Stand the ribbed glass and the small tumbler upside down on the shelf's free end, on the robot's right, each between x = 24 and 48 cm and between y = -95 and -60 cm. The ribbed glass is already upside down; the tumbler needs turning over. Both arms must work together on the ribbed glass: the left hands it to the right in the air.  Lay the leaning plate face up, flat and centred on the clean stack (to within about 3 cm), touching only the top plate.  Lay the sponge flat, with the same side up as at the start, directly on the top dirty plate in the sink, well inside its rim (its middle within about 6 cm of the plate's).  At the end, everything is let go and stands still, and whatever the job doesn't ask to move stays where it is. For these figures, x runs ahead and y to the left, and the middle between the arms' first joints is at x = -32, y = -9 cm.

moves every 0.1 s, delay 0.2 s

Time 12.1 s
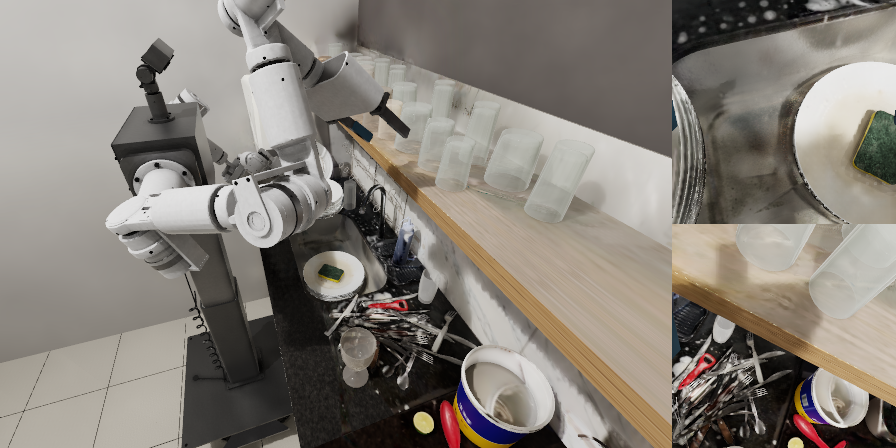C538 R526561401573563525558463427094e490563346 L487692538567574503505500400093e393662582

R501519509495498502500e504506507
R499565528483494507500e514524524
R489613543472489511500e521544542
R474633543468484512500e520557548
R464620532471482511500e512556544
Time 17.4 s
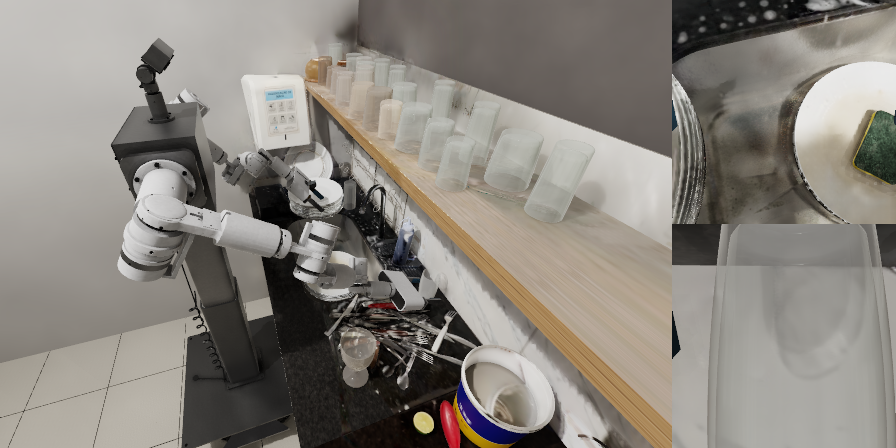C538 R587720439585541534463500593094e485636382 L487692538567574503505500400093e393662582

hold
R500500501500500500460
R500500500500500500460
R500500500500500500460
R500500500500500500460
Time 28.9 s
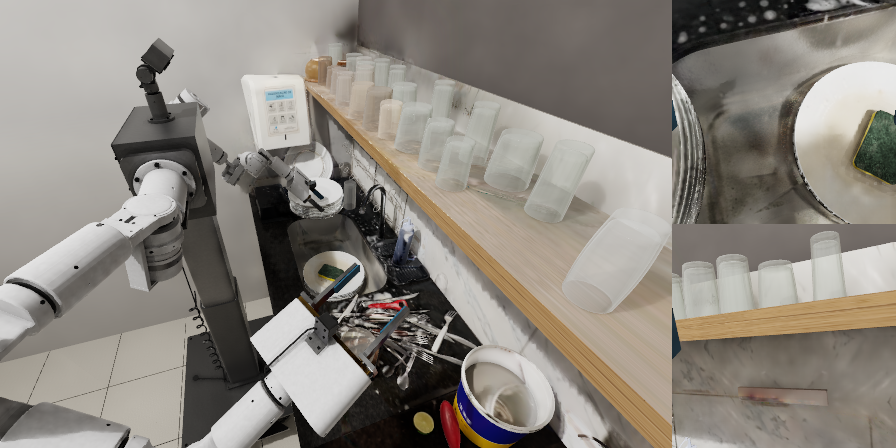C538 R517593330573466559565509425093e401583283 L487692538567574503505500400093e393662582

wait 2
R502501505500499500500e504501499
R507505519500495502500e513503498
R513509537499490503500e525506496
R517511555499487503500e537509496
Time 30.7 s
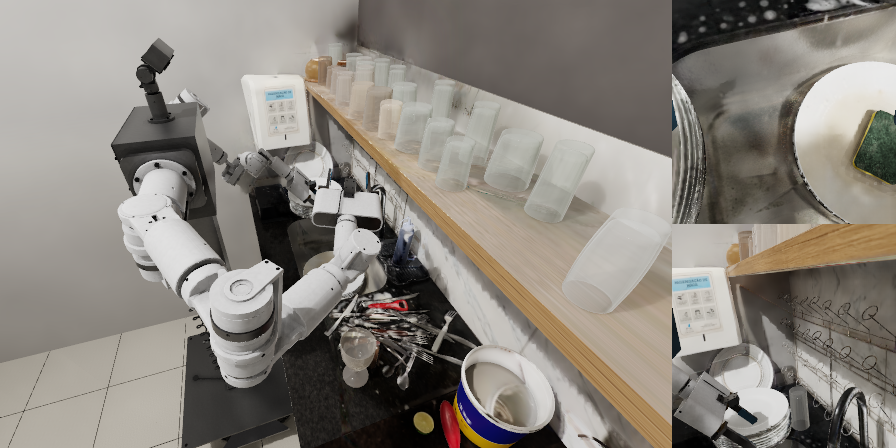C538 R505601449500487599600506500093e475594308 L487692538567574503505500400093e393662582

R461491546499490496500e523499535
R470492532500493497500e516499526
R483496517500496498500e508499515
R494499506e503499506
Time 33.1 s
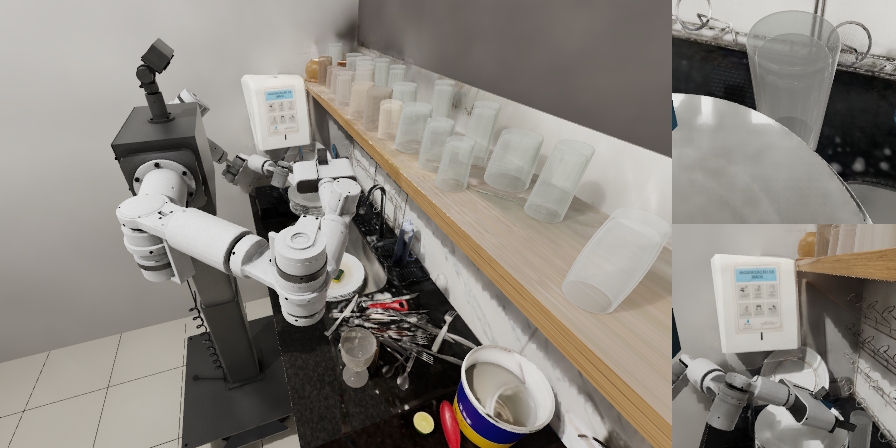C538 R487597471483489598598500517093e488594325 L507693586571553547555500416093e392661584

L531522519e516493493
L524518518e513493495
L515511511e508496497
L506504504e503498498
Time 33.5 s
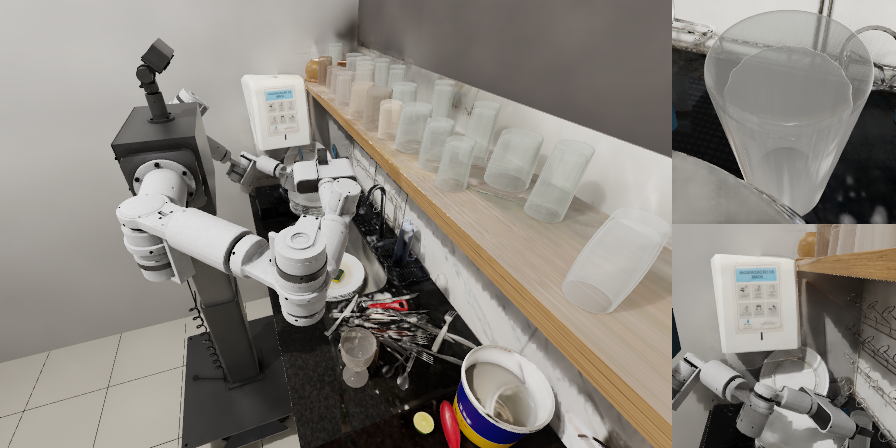C538 R487597471483489598598500517093e488594325 L520702594571553547555500416093e398658581

hold
hold
hold
hold
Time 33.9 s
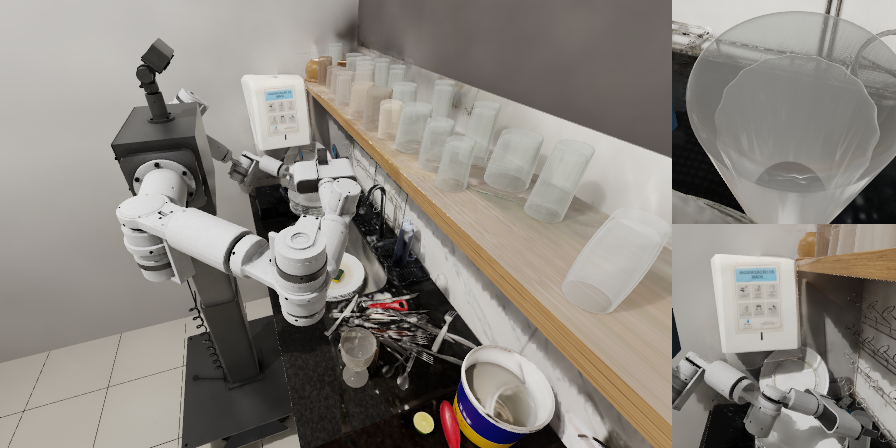C538 R487597471483489598598500517093e488594325 L522704596571553547555500416093e400657580

L500500500500500500460
L500500500500500500460
L500500500500500500460
L500500500500500500460
L500500500500500500460
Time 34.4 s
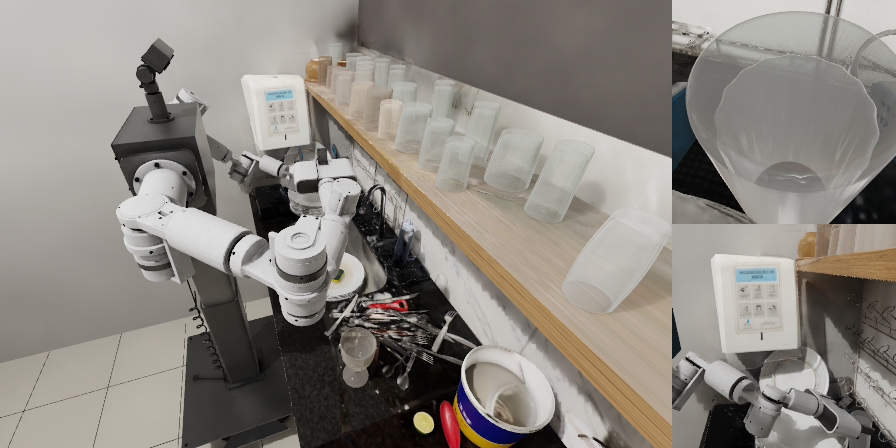C538 R487597471483489598598500517093e488594325 L522704596571553546555500416061e400657580

L500500500500500500460
L500500500500500500460
L500492500
L500485500
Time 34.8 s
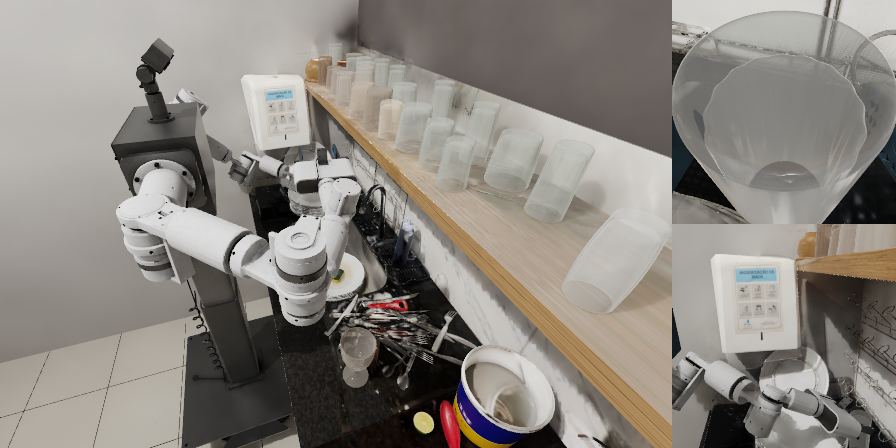C538 R487597471483489598598500517093e488594325 L522704596571553546555500416061e400657581

L500472500
L500460500
L501454501
L500453500
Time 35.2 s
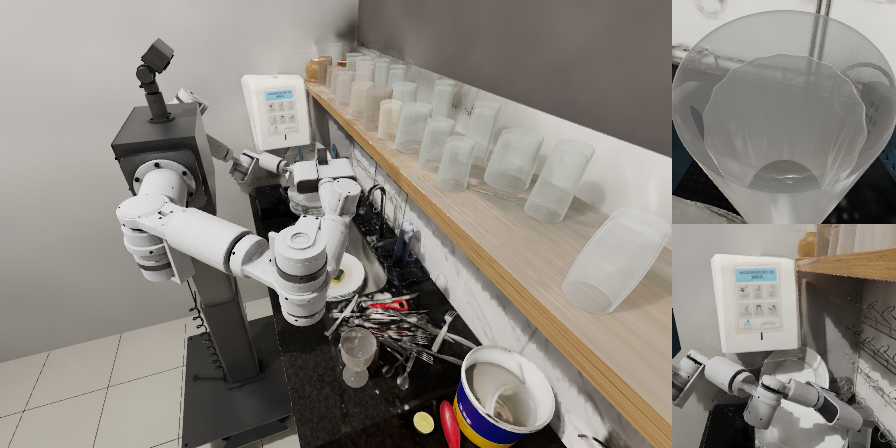C538 R487597471483489598598500517093e488594325 L523695594571553546554500416061e401656582

L497453497
L495454494
L486460485500498500490
L478464475500496500490
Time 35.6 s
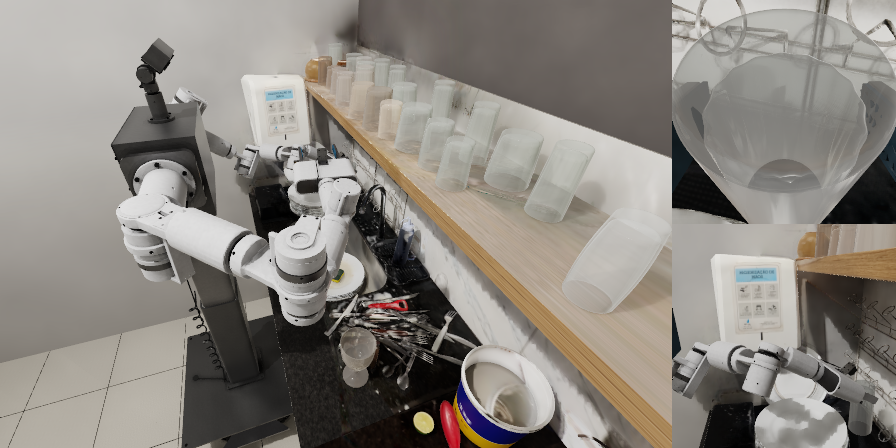C538 R487597471483489598598500517093e488594325 L522675593571553546554500416061e405651585

L474467471500496500490
L473468468500496499490
L472468468500496499490
L472468469500496500490
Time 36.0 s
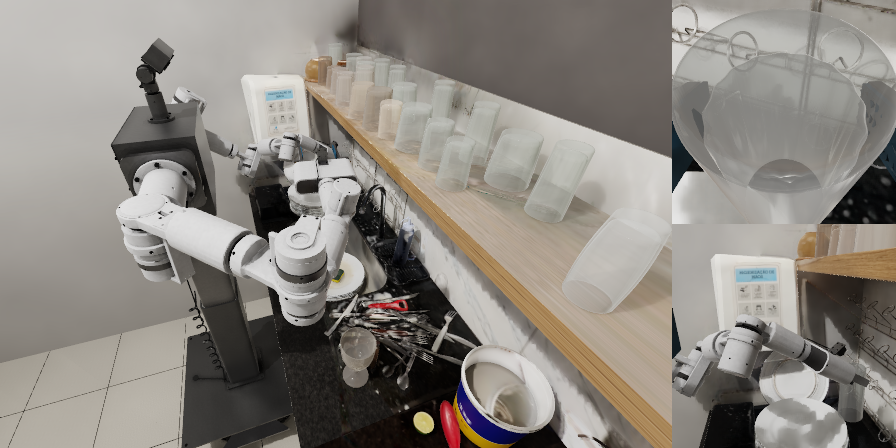C538 R487597471483489598598500517093e488594325 L510658582567553551560500420061e411648579

L474468469500497500490
L475468467500498500490
L478469467500500500490
L481470467500503500490
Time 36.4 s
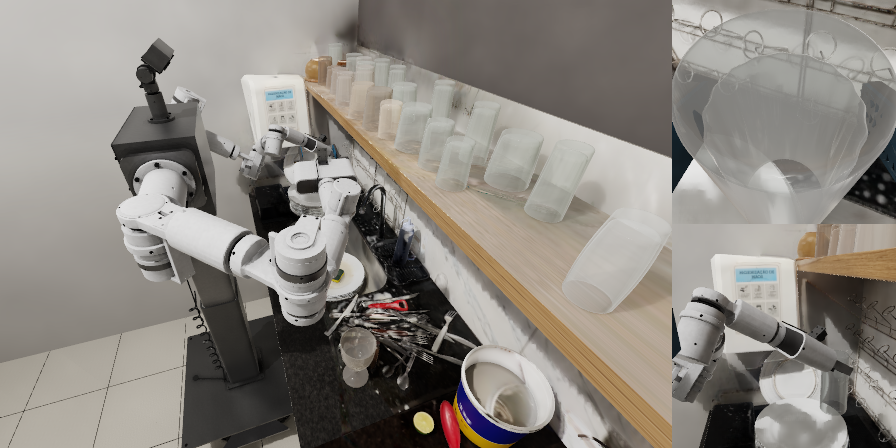C538 R487597471483489598598500517093e488594325 L498644569565553554564500423061e418645569

L485471467500506500490
L487472467500508499490
L491472466500511499490
L494473465500514500490
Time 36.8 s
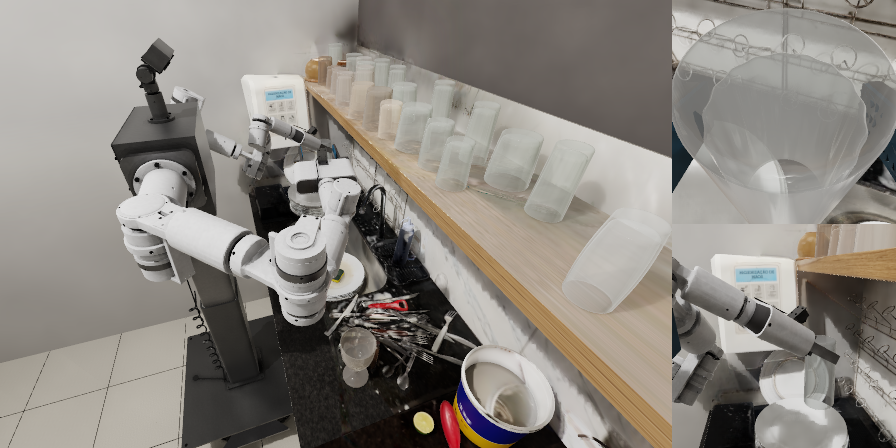C538 R487597471483489598598500517093e488594325 L491633556568553550559500419061e424639560

L497474465500516500490
L498475465500517500490
L499474466500518500490
L499474466500518500490
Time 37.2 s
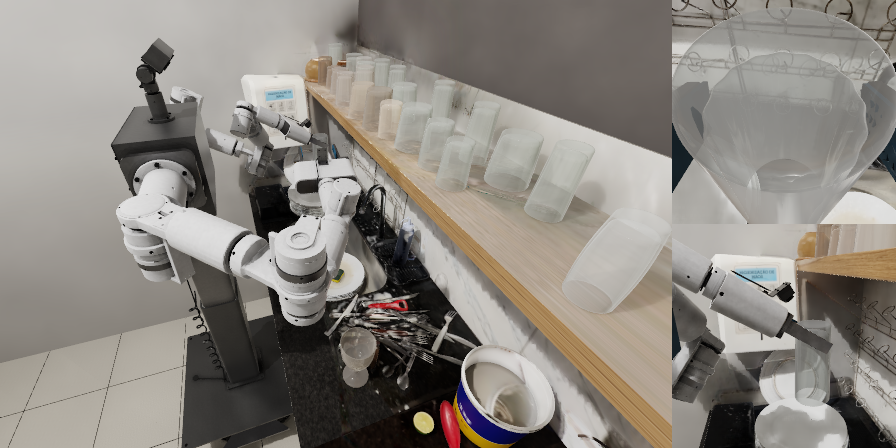C538 R487597471483489598598500517093e488594325 L489620539579553532537501407061e429632553

L499475465500518499490
L499474465499518499490e510475504
L498474465499518500490e511470509
L498474466501518500490
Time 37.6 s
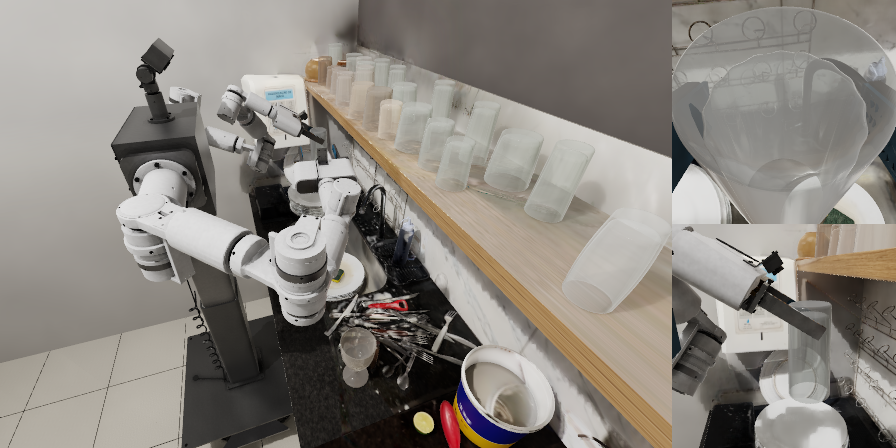C538 R487597471483489598598500517093e488594325 L488610523584553508509501400061e432624550

L498474466500518500490
L498474465499518500490
L498475465500517500490e506471514
L498474465500517499490e506468521
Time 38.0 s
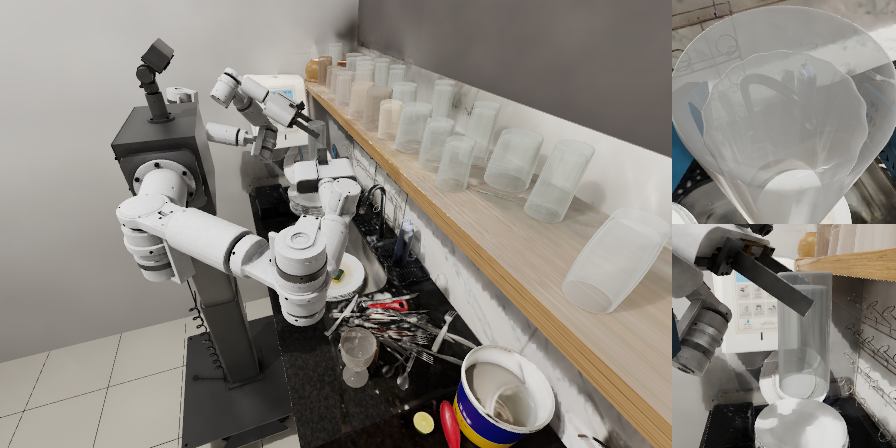C538 R487597471483489598598500517093e488594325 L487598509583554485482501402061e435613552

L498474468500518499490
L498475468500518500490
L499482476500512500490e501478513
L499489484500507500490e500480519
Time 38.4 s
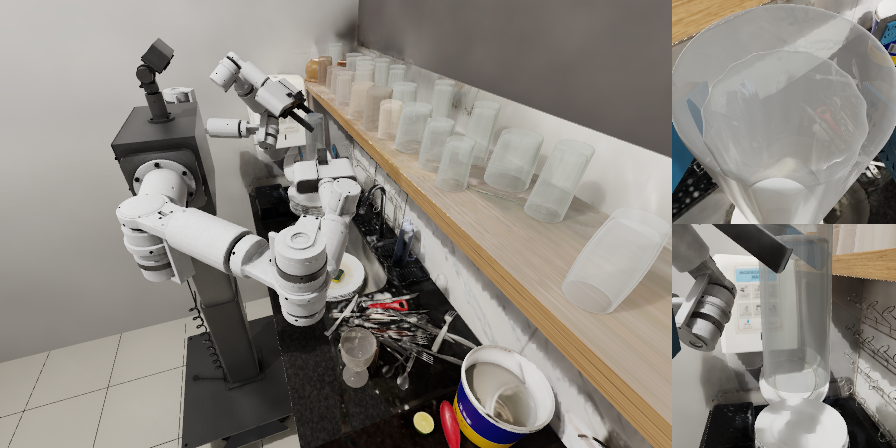C538 R487597471483489598598500517093e488594325 L487589495577553466459501409061e437604555

L500494494500504500490
L500498499
hold
hold
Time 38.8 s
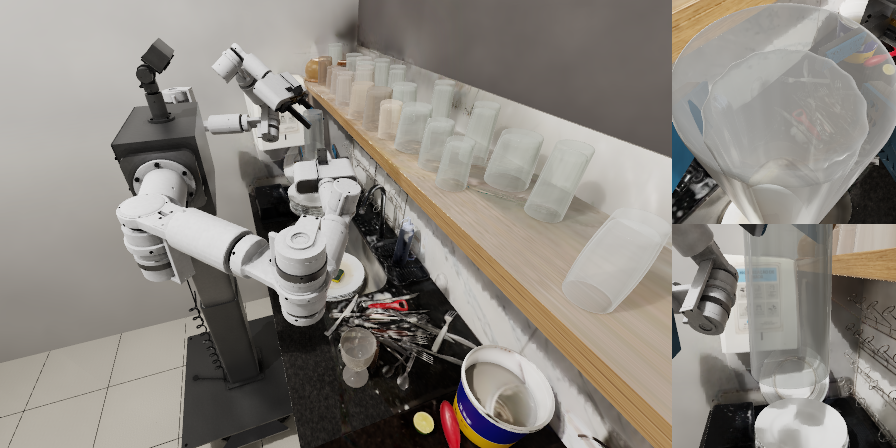C538 R487597471483489598598500517093e488594326 L486585489573554458450501414061e437598559

hold
R499499514e506501512
R495496545e518502540
R487494565e522503560
R484495553e515502550
R491498523e506501522
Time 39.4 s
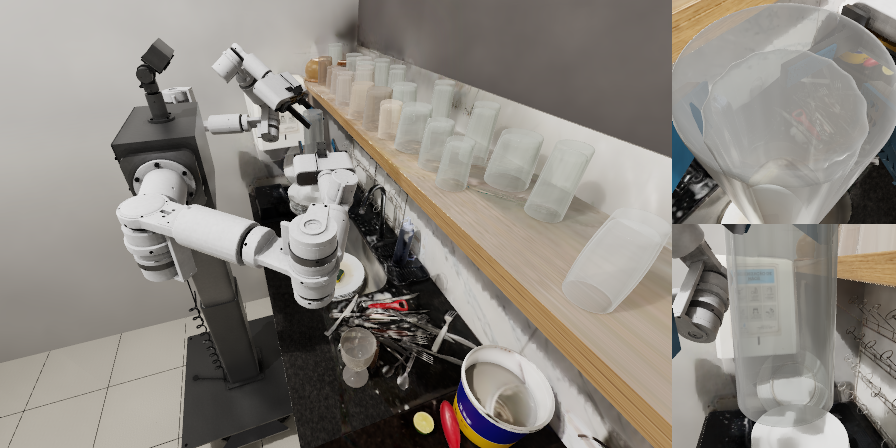C538 R484596487483489598599500517093e493594336 L486585489573553458449501414061e437598559

R498500504
hold
hold
hold
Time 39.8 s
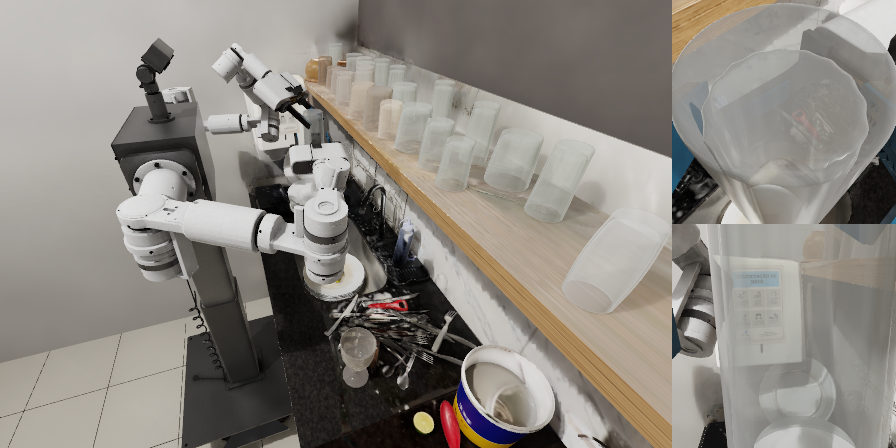C538 R481595493482489598598500518093e496595346 L486585489573553458449501414061e437598559

R500500500500500500460
R500500500500500500460
R500500500500500500460
R500500500500500500460
R500500500500500500460
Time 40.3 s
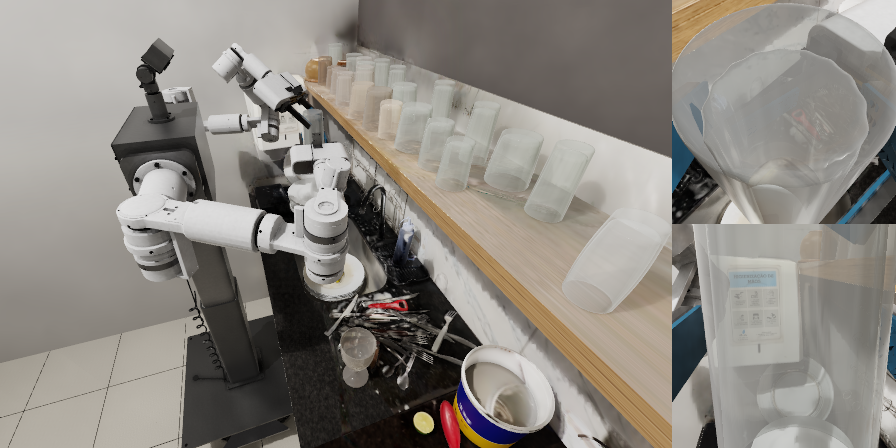C538 R483595493483489598599500517066e496595346 L486585489573553457449500414061e437598559

R500500500500500500460
R499500500500500500460
hold
hold
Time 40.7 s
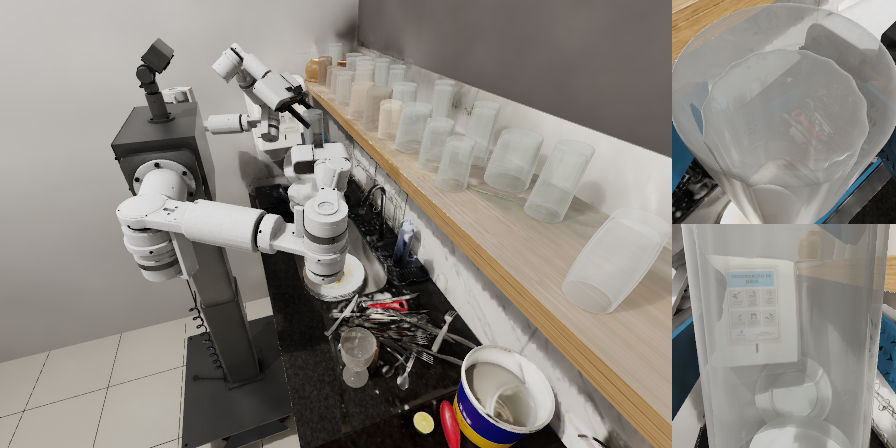C538 R483595493483489598599500517062e496595346 L486585489573553457449500414061e437598559

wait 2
L500500500500500500533
L500500500500500500533
L500500500500500500527
L500500500500500500513
hold
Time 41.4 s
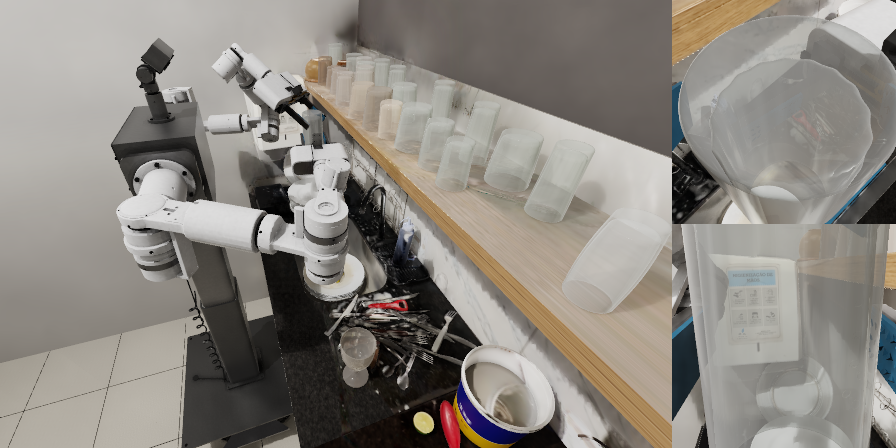C538 R482596493483490598599500517062e496595346 L486585489573553457449501414086e437598559

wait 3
L490490506
L480481512
L477477513e496467519
L477477513e494464524
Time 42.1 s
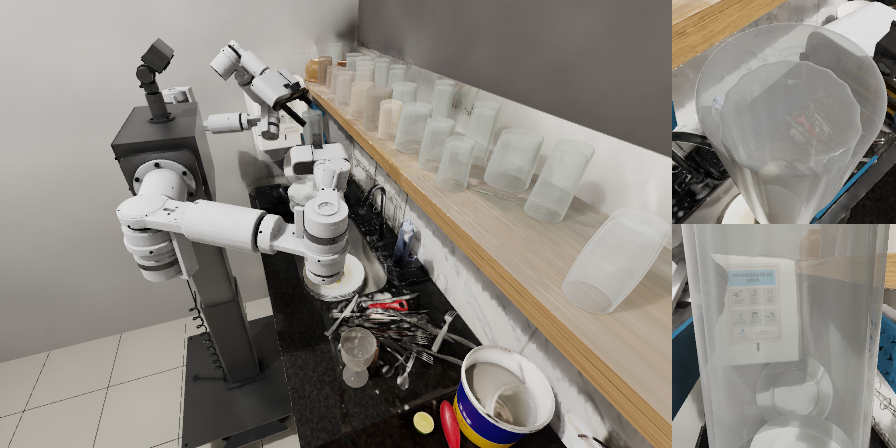C538 R483596493483490598599500517062e496595346 L482580491573553457449501414093e437594561

L487486509
L497497502
hold
hold
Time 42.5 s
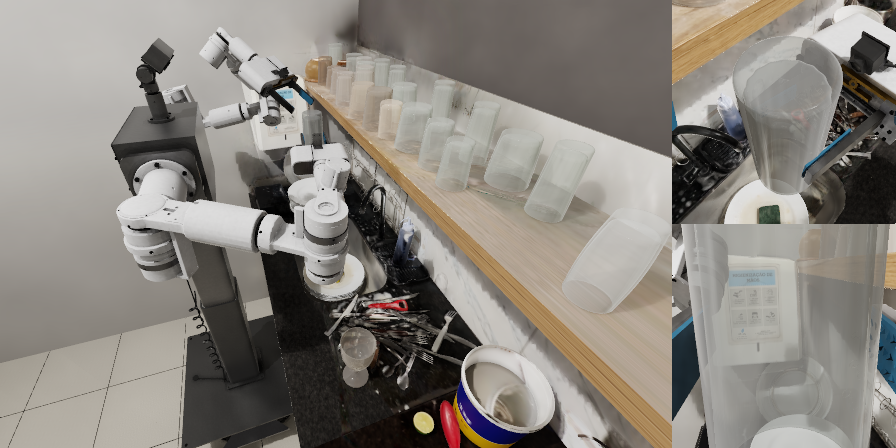C538 R483596493483490598599500517062e495595345 L476574495574552457449501414093e436585566

R503499497e499500497
R511497488500502499490e497497487
R520493475501504497490e493492475
R528490463501505497490e488489464
R533486452501506497490e482488455
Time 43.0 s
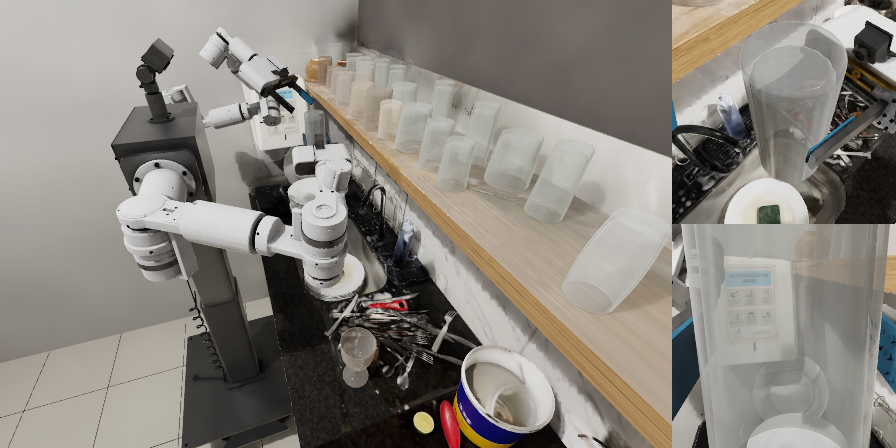C538 R486595490485490598599499515062e494594341 L476574495574552457449501414093e436585566

R534482442501507495490e475487448
R534479433502509495490e467488444
R530476427503509495490e459490442
R524474422504509495490e452493444
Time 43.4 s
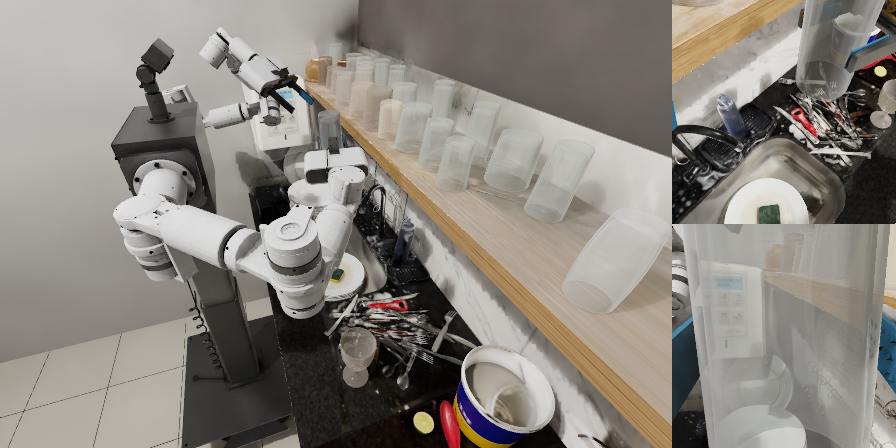C538 R499588467493489599600493506062e485589322 L476574495573552457449501414093e436585566

R517474419504510495490e445498446
R509474420505510495490e440503451
R502476423506510495490e438507459
R495478427507509496490e438511466
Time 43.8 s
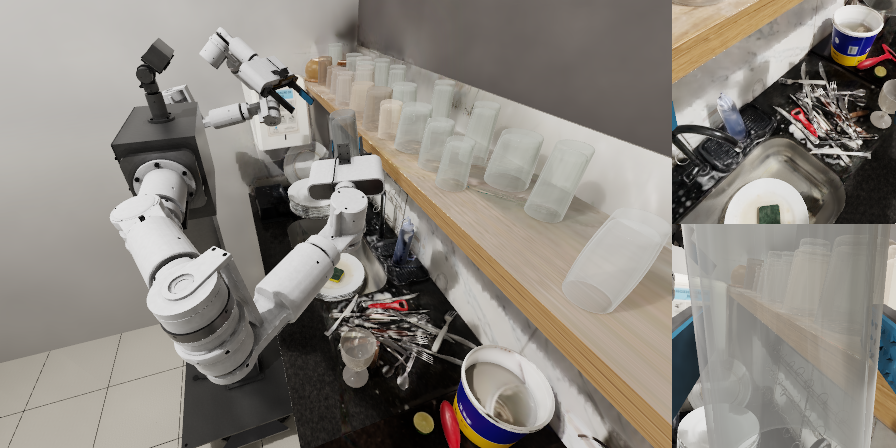C538 R508577434506483598599485492062e464587299 L476574495573552457449501414093e436585566

R490480434507508496490e440515474
R487484442506507496490e445516481
R486489451505506497490e452516487
R486492461505505497490e460516492
